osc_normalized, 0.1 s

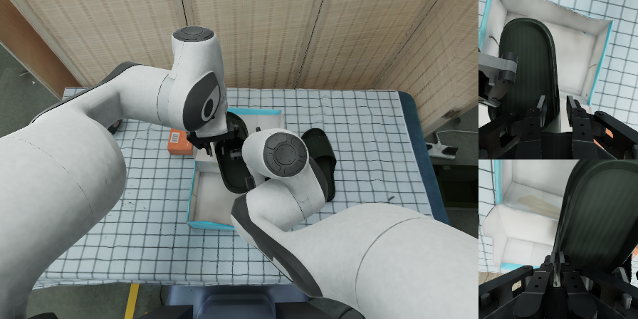R 527 -66 200, 43 12 -89, -22 98 3, 3. L 522 26 220, -20 -3 -98, -16 99 0, 26. Camera 230 -35 861, 38 0 -93, -2 -100 -1

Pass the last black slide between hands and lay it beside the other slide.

[0.000, 0.000, 0.000, 0.000, 0.000, 0.000, 1.00, 0.022, 0.008, 0.086, 0.000, 0.000, 0.000, 0.37]
